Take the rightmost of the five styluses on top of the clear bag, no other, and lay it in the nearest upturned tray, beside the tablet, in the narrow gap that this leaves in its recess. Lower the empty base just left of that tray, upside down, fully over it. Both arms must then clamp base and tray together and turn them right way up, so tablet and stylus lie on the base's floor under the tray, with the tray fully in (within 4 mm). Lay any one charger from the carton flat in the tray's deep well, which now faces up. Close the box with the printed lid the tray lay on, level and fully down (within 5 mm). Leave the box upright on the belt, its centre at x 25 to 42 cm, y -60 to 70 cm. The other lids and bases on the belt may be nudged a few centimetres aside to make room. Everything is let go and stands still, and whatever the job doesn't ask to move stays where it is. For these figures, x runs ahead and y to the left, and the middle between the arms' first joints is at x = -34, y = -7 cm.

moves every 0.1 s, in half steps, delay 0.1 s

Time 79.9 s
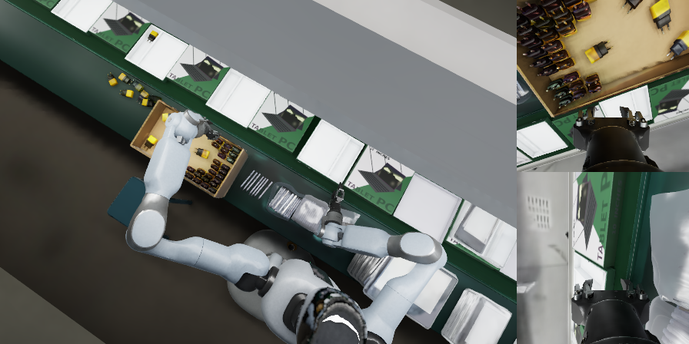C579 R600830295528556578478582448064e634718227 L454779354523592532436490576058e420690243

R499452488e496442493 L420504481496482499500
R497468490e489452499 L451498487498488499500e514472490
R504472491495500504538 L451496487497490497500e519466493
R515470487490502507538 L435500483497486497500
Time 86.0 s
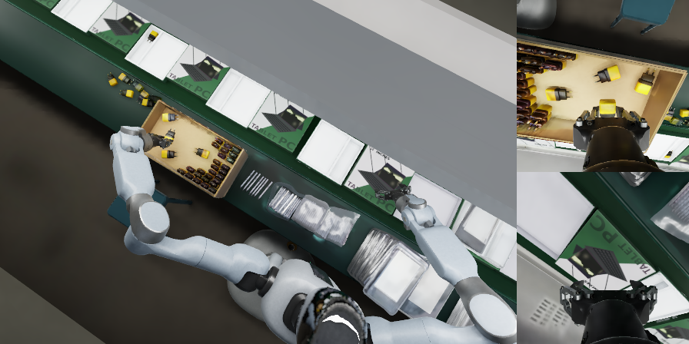C579 R650804293508586551402517487102e651685185 L403788347516592535406503535038e425683244

R521504502503514510500 L564462484500504500490
R523504502501514510500 L566464482e536446482
R521502502501514510500 L568462483e542444486
R521502502501516512500 L566472482499504502490
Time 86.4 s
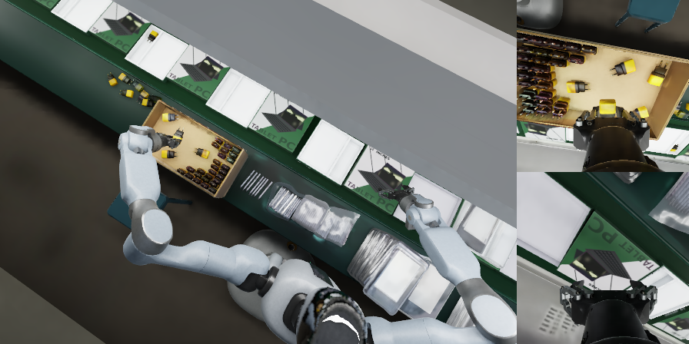C579 R654805293506586551401510496102e653687184 L415779344516592536407503536038e430673239

R521504502501516512500 L572482484
R523504502501514510500 L571484487
R521504500501514510500e502504499 L572490490498504501490e541464499
R521504500501514510500e502504499 L577496493e546462508
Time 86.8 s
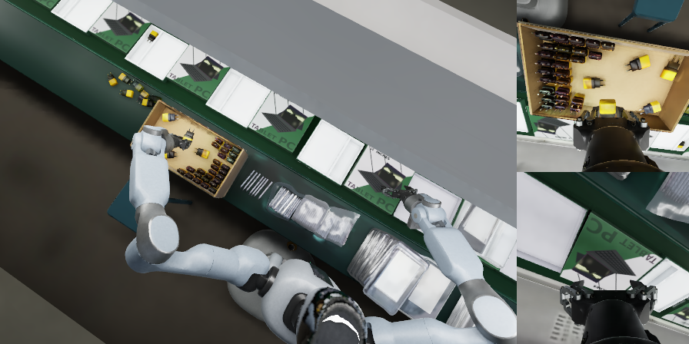C579 R657806294504586551400501507102e655689183 L429776341517592535407503538038e436666236

R523504500503514510500 L575502492
R521504502503514510500 L576502489498504501490
R521506500501514510500 L576500491e539474506
R521504502501514510500 L577500493e549470511
